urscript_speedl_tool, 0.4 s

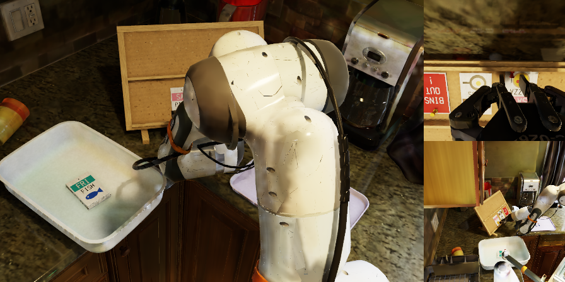R 6 772 928, -15 65 74, -98 1 -21, 28. Camera 837, 5 68 73, 100 -8 0

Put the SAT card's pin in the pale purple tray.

speedl(in_tool([0.001, 0.000, 0.001, 0.00, 0.01, 0.00]), a=5)
rq_move(171)
